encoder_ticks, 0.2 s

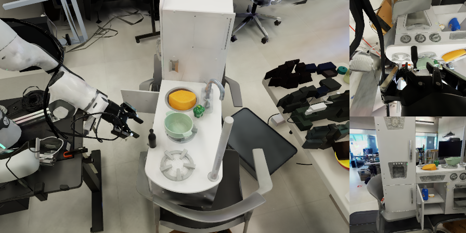R joints -8 16 -11 -138 -5 201 5, 638 -196 369, 71 -22 -67, 30 95 0, 66. Camera 677 -799 1190, 10 61 -78, 99 -16 1
1962,2232,1926,480,1994,4329,2108,66

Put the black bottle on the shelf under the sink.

1939,2339,1945,563,1987,4364,2121,66
